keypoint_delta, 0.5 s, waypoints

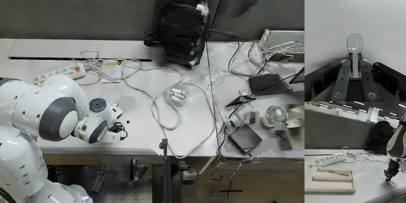R -207 1135 370, 0 100 0, 100 0 -4, 12. Camera 1150, 1 90 44, 100 -1 0

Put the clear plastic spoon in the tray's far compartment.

R490429505512499502487499496
